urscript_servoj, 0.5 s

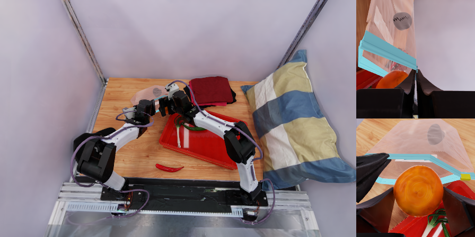R joints 43 120 93 0 2 10, 440 108 152, 68 59 -45, 59 -79 -14, 80. L joints -20 87 49 10 -25 -113, 446 189 178, 89 13 -43, 40 24 89, 2. Camera -166 32 995, 53 1 -85, 3 -100 1
servoj([0.7545, 2.1000, 1.6303, 0.0076, 0.0403, 0.1768]) # right
rq_move(25) # right
servoj([-0.3454, 1.5213, 0.8598, 0.1709, -0.4313, -1.9734]) # left
rq_move(251) # left

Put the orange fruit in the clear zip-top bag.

servoj([0.7476, 2.2022, 1.7424, 0.0381, -0.0002, 0.1591]) # right
rq_move(139) # right
rq_move(255) # left
